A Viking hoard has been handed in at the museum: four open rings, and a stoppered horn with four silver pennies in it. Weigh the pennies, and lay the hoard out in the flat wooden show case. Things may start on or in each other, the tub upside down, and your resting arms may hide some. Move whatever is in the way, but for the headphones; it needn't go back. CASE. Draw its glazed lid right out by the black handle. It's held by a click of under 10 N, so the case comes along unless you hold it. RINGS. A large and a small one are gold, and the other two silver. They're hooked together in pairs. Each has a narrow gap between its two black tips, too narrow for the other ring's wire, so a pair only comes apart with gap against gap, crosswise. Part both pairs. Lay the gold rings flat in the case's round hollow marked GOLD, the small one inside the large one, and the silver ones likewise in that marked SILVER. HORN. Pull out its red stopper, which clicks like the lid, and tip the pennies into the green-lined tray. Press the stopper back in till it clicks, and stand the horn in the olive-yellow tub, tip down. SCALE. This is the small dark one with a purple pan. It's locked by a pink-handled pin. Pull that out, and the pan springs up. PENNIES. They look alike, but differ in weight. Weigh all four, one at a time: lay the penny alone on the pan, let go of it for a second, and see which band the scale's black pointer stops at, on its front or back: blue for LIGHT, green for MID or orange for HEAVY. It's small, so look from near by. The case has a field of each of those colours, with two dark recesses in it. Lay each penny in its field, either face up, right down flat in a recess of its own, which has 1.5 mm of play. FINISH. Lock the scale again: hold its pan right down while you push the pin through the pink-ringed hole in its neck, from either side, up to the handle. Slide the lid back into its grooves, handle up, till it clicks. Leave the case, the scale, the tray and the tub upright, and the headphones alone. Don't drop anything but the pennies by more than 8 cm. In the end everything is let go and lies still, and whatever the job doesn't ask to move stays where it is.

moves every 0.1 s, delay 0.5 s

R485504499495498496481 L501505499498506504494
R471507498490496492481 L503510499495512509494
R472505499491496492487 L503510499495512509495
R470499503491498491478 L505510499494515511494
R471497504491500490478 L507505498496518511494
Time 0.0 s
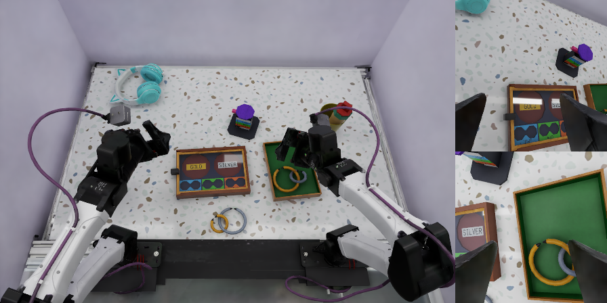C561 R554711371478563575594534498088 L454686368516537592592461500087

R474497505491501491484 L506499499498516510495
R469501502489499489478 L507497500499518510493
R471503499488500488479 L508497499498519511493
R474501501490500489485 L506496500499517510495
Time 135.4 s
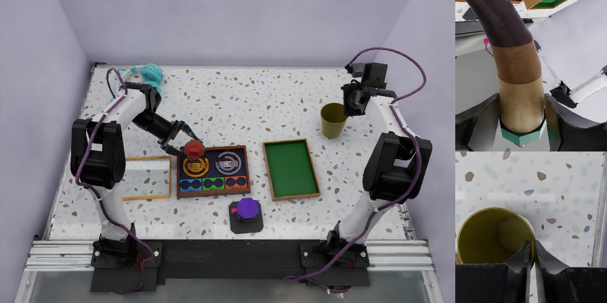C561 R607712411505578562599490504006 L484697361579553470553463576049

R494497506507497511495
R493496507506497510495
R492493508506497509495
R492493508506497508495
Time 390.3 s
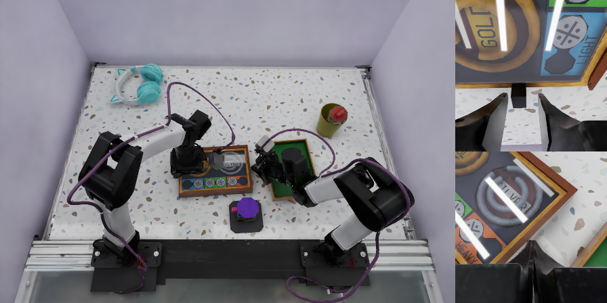C561 R525732368431544558565503576000 L464733361497600497507498400034

L502500501
hold
R502492500 L502490500
R505482501499501500500 L503480499
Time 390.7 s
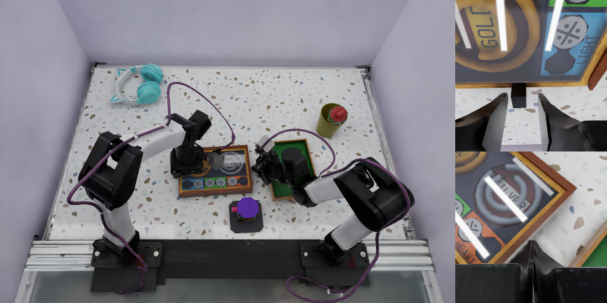C561 R525733368432544558566502576000 L464733361497600497507498400034

R508467502 L503465500
R508453505 L503452501501500499500
R504451506 L502449500
R500457504 L499453496
R499476500497498499500 L497469493
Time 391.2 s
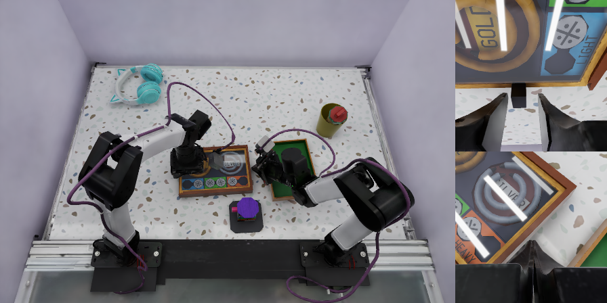C561 R526733368432546558566503575000 L464733361497600497507497400034

R499489498496498498500 L497483492497501501500
R499495498497498499500 L498491493
R498492501 L499493496
R496487504502498502500 L501493498
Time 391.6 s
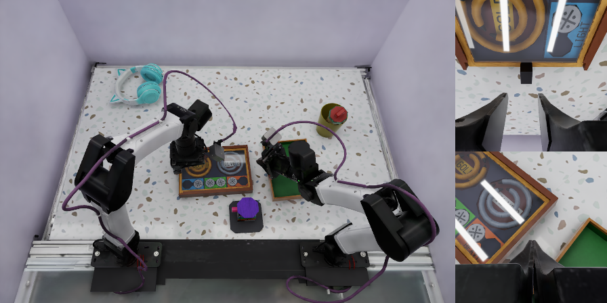C561 R529722369434543561568501573000 L465724363499600500508500400034

R495485505503498503500 L502493499
R494485505503499503500 L502494500
R495488503503499502500 L502495501
R497493502 L502496500
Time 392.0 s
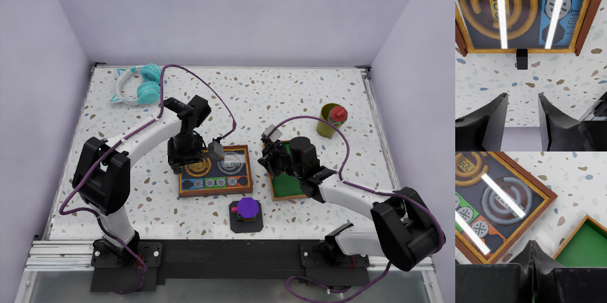C561 R529720368435548559568503573000 L464718361497600498508498400034

R499498500 L501498500
hold
hold
hold
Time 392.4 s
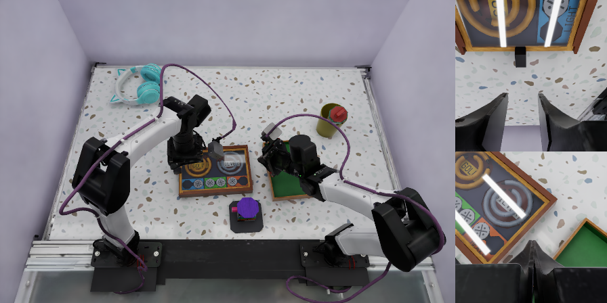C561 R529718368434548559568503574000 L464717361497600497508497400034

hold
hold
hold
hold
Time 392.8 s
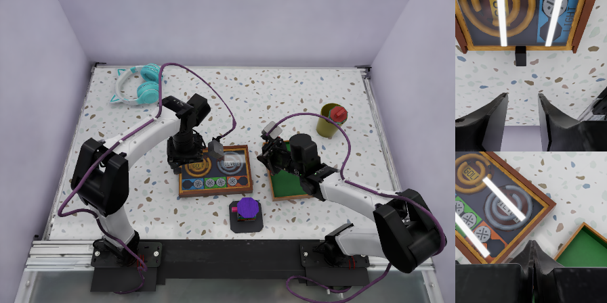C561 R528716369434546559567502574000 L465716361498600498508498400034

hold
hold
hold
hold
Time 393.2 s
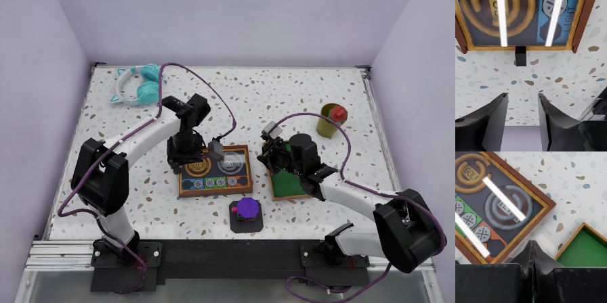C561 R528716369434546559567502574000 L465716361498600498507498400034

hold
hold
hold
hold
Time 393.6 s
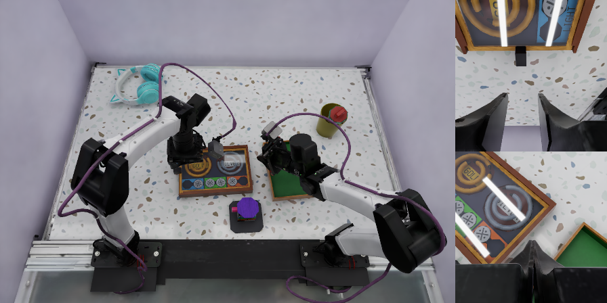C561 R528716369434546559567502574000 L465716361498600498507498400034

done
